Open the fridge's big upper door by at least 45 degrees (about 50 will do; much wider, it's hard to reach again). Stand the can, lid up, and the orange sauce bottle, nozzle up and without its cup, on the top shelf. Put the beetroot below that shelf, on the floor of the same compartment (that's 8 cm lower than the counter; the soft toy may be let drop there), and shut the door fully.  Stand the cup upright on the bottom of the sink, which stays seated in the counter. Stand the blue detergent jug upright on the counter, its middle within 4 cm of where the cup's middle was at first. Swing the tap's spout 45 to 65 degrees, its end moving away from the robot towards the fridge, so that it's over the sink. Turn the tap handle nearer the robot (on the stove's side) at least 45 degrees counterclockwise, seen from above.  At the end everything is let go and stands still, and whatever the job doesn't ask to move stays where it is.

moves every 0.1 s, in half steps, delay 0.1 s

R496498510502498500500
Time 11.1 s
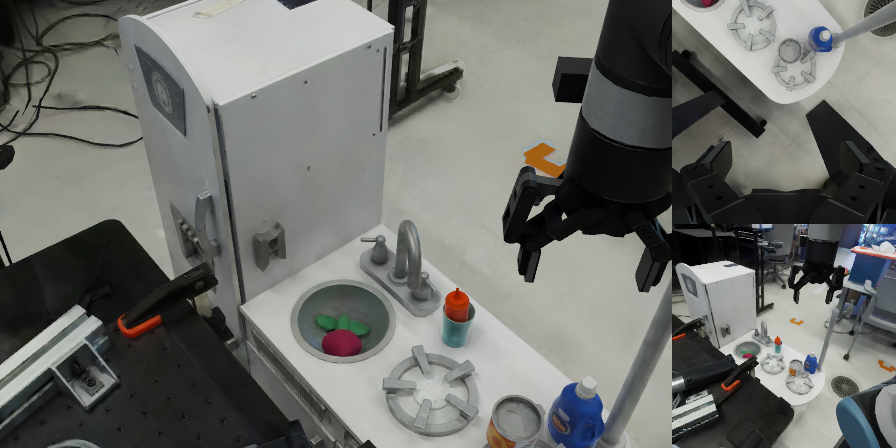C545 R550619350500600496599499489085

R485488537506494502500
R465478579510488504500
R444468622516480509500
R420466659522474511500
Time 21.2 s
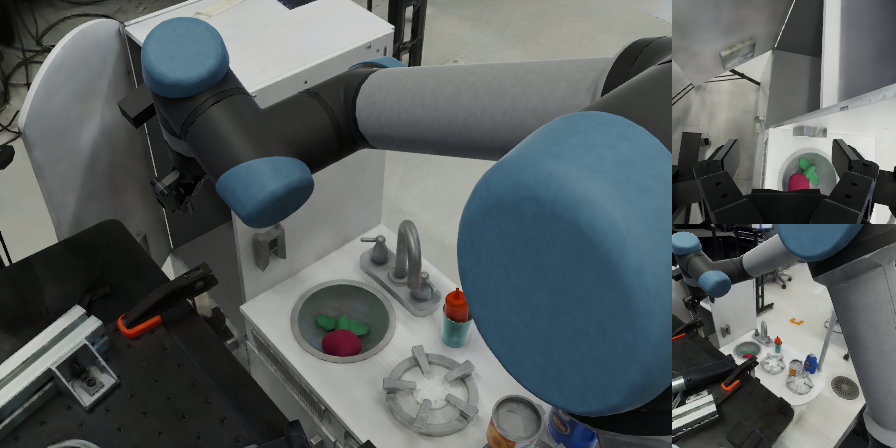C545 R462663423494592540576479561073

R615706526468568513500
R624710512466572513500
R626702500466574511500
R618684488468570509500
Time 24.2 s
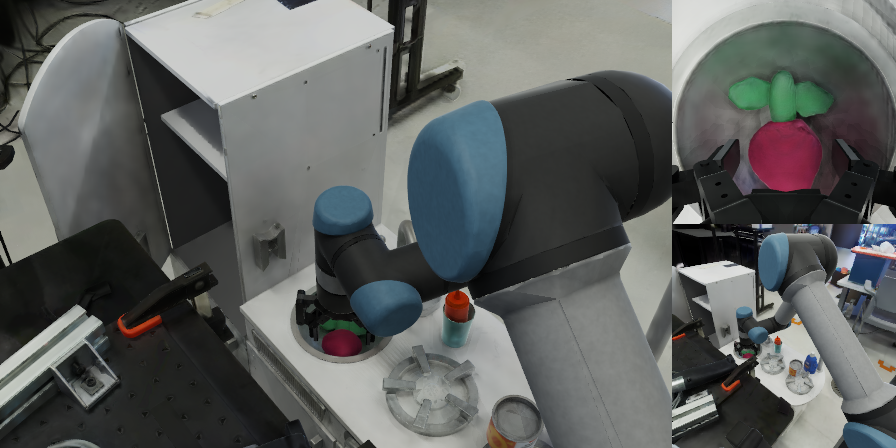C545 R500738424501600507600500491073

R500512504
R498510504
R498504504
hold
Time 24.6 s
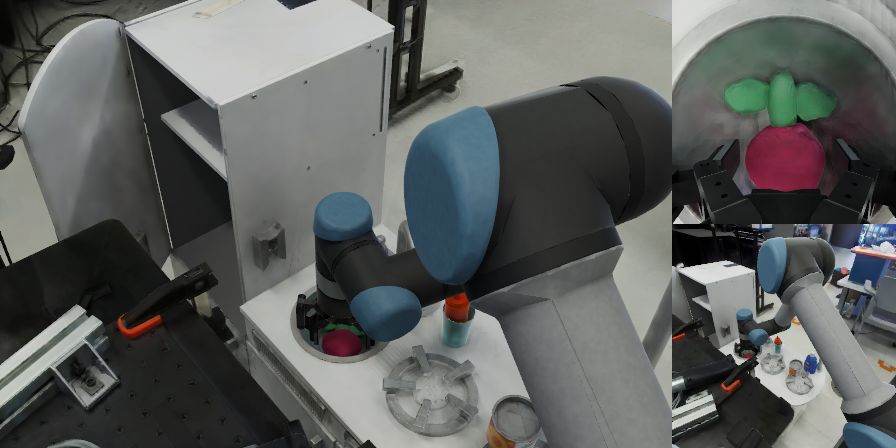C545 R500740424501600507600500491073

hold
R498498502500500500460
R500498502500500500460
R500500500500500500460
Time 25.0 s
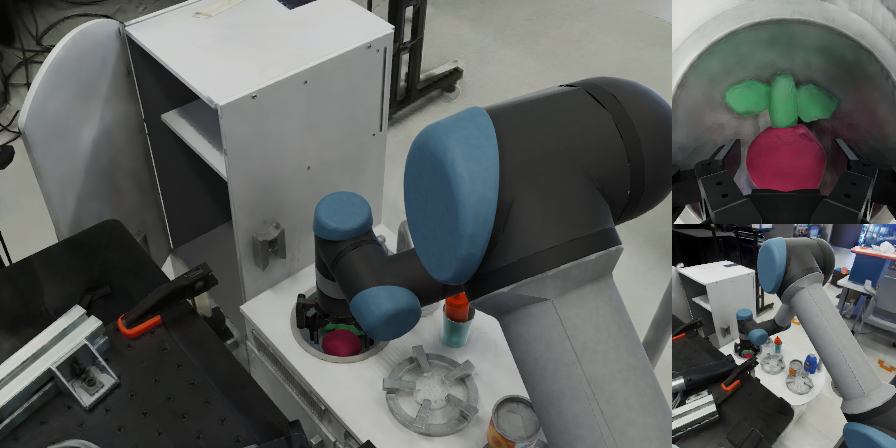C545 R500740424501600507600500491056

R500500500500500500460
R500500498500500500460
R500500498500500500460
R500500498500500500460
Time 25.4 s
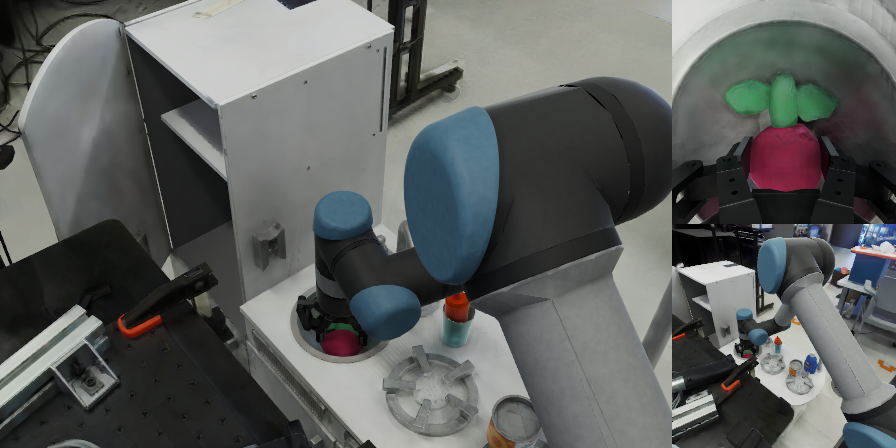C545 R500740424500600507600500491051

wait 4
R500488500
R500476500
R500466500
R500462500
R500462502
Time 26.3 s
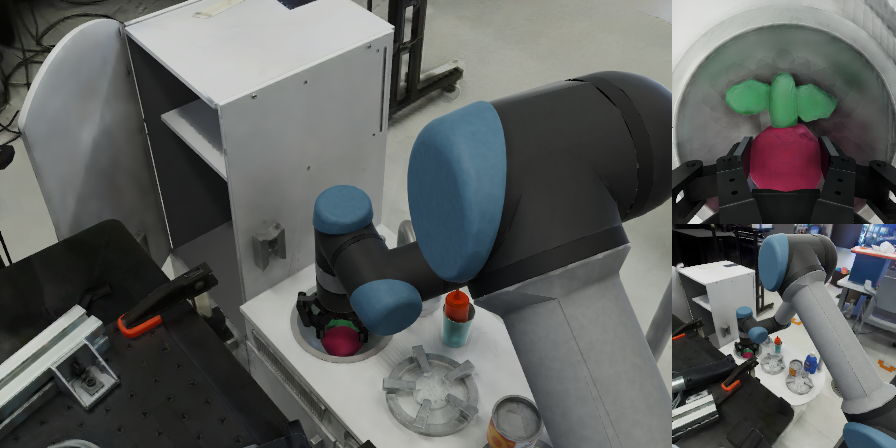C545 R500736424501600507600500491051

R500462502
R498462502
R500468502
R500468502
